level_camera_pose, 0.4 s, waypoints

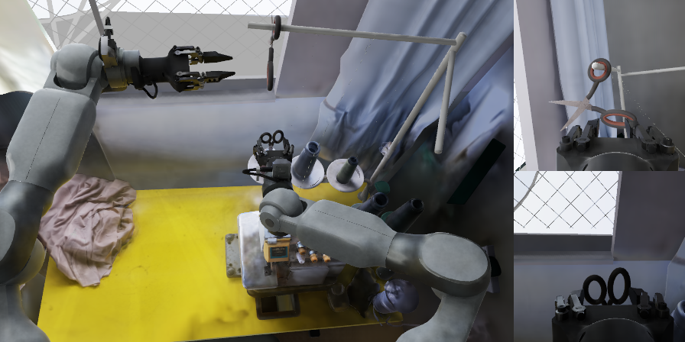R 130 873 598, -1 41 91, 100 -8 5, 66. L -4 556 556, 99 -2 16, 16 11 -98, 39. Camera 1191, 9 87 49, 100 -10 0
R533718399499541591600492505066 L499639389599498516516511402039

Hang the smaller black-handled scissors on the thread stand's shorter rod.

R531704399499540592600492505025 L499639389599498516516510402040
